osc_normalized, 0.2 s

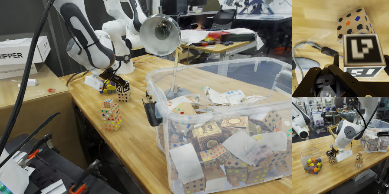R 641 142 95, 62 -13 -78, 22 98 1, 72. Camera -10 -472 490, 72 51 -48, 54 -84 -7

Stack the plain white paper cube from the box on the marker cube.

[-0.060, 0.011, 0.080, 0.008, 0.002, -0.001, -0.99]
